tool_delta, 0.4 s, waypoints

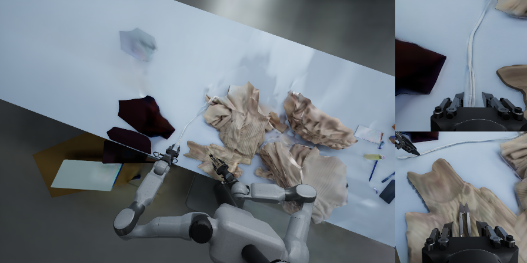R 121 1346 -114, -42 75 52, 78 0 63, 45. L -160 1361 -2, 24 82 53, 92 -1 -40, 35. Camera 1385, -1 100 8, 100 1 0

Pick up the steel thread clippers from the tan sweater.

R497500505500500500499 L500501508500500501501
